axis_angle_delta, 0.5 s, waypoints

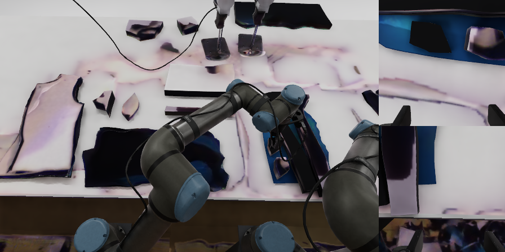R 238 -751 181, 0 0 -100, 0 -100 0, 73. L 414 -365 179, 1 -2 -100, -98 -21 0, 88. Camera -122 -23 1083, 55 1 -83, 2 -100 0

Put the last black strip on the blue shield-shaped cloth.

right position: 0.0 0.0 0.0; rotation: 0.15 0.70 -0.70 0.1; gripper: 7.3
left position: 0.0 0.1 -0.1; rotation: 0.15 0.03 -0.99 1.1
